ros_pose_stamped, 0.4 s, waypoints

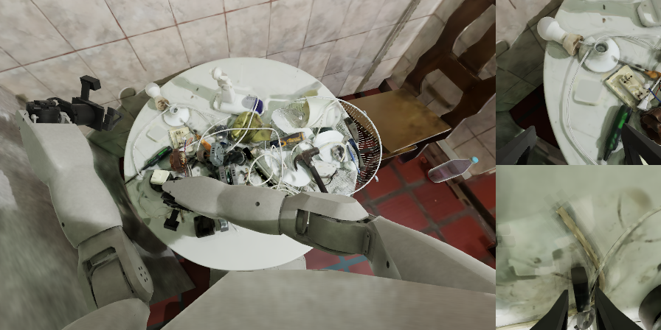R 348 281 35, 5 12 -99, 28 95 13, 22. L 590 484 248, 56 -24 -79, -40 -92 0, 72. Base. Head 0 69. Camera 160 58 914, 35 -1 -94, -1 -100 0
right_pose: {position: {x: 0.3481, y: 0.2814, z: 0.0355}, orientation: {x: 0.143, y: 0.987, z: 0.065, w: 0.018}}
right_gripper: {position: 0.0217}
left_pose: {position: {x: 0.5900, y: 0.4841, z: 0.2479}, orientation: {x: 0.927, y: -0.192, z: 0.316, w: 0.065}}
left_gripper: {position: 0.0719}
base: {forward: 0.0000, left: 0.0000, turn_left: 0.000}
head: {pan: 0.000, tilt: 1.206}

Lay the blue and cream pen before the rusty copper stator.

right_pose: {position: {x: 0.3446, y: 0.2809, z: 0.0398}, orientation: {x: 0.140, y: 0.988, z: 0.062, w: 0.016}}
right_gripper: {position: 0.0213}
left_pose: {position: {x: 0.5900, y: 0.4842, z: 0.2480}, orientation: {x: 0.927, y: -0.192, z: 0.316, w: 0.065}}
left_gripper: {position: 0.0724}
base: {forward: 0.0000, left: 0.0001, turn_left: 0.000}
